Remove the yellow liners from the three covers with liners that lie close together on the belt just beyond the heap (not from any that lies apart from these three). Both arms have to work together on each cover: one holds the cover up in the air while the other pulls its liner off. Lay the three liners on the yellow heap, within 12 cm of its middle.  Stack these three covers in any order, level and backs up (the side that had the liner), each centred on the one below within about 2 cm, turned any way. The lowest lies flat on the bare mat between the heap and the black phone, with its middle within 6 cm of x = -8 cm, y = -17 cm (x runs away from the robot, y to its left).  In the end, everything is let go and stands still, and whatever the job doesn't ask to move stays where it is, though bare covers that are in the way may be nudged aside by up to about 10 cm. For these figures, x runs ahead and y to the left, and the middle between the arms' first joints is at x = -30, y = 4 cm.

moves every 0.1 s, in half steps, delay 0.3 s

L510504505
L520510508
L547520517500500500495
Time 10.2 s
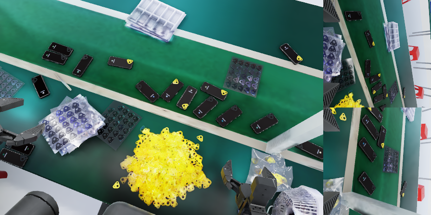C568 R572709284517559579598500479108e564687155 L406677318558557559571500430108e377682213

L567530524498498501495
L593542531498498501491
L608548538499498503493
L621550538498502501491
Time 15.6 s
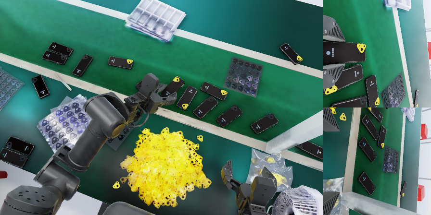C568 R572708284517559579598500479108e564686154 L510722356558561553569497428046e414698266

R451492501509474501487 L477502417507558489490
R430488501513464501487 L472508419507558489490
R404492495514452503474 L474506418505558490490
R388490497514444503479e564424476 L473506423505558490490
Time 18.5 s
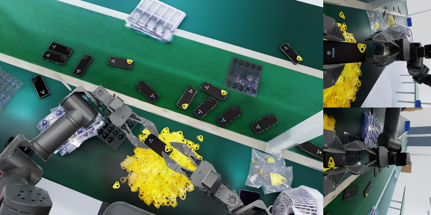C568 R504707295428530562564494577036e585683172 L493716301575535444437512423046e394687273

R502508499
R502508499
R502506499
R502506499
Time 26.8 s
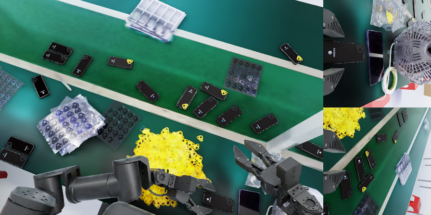C568 R564694294462558572588500547036e596664163 L546734252580556477473499404062e411703255

L463434591500470504500
L455456615496464508505
L456466621496462508505
L453474626497458510507
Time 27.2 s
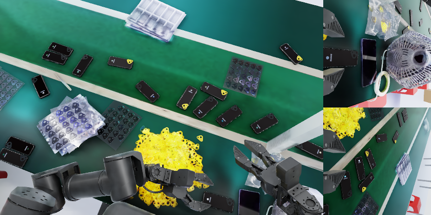C568 R564694294462558572588500547036e596664163 L540721262579559486484497401062e412702256

L454474622497458510505
L454474622496458508505
L456476628499460503500
L476482577498476505500
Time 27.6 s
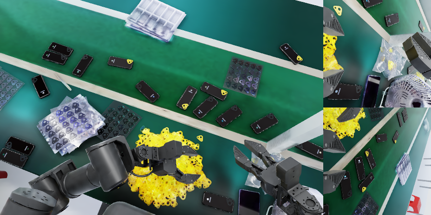C568 R564694294462558572588500547036e596664163 L529717287575566506514494401069e414703255

L485500580495472510500e489462596
L489508609491458516500e501452617
L483518666493436522500e539458611
L487522699491422522500e582466589
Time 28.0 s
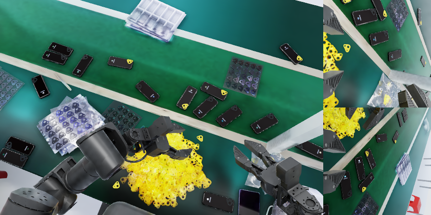C568 R564694294462558572588500547036e596664163 L525715302572567518531493405072e419703259

L494526712489416523500e617470572
L502534711487414522500e632468562
L507538679486426520500e620464551
L512536630489444515500e593462542
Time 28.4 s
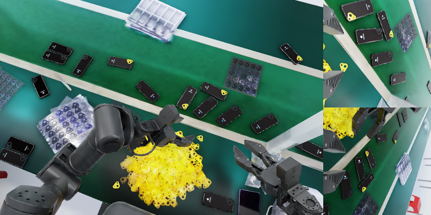C568 R564694294462558572588500547036e596664163 L524721324557574536558496418072e426699268

L516520565494472507500
L510512533498486505500
L507504514
L506498504e492494512
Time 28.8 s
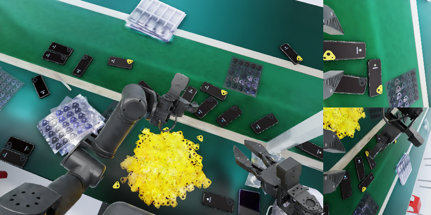C568 R564694294462558572588500547036e596664163 L525727351531582549585499448072e442694276

L504496500e489496511
hold
L503498501
hold
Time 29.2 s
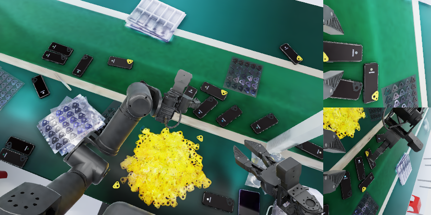C568 R564694294462558572588500547036e596664163 L526728353528582549587500451072e444693278

L504498499
hold
hold
hold
